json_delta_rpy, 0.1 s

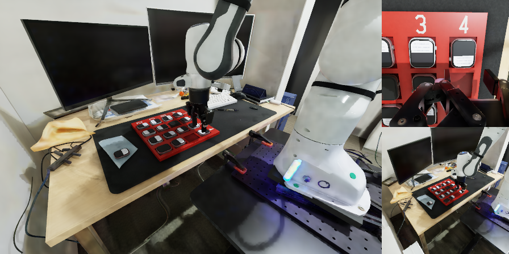R 348 85 54, -4 -2 -100, -99 13 4, 55. Camera -3 475 368, 61 -60 -52, -70 -72 1

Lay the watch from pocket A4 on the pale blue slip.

{"arm": {"position": {"x": -2.0, "y": -5.2, "z": -2.6}}}
